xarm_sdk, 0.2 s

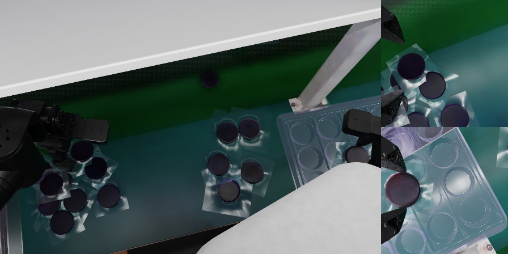R 229 -397 70, 0 3 -100, 87 -49 -1, 63. L 426 309 67, 1 0 -100, -94 35 -1, 79. Camera 158 66 888, 29 -7 -95, -23 -97 0
right.set_servo_cartesian([229.4, -397.1, 70.4, -179.4, -1.5, 60.9])
right.set_gripper_position(576)
left.set_servo_cartesian([426.2, 308.7, 67.4, -179.7, 0.2, -110.3])
left.set_gripper_position(727)

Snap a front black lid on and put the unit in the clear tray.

right.set_servo_cartesian([223.8, -412.4, 73.7, -179.8, 0.0, 60.0])
right.set_gripper_position(449)
left.set_servo_cartesian([426.2, 308.6, 67.4, -179.7, 0.2, -110.3])
left.set_gripper_position(725)
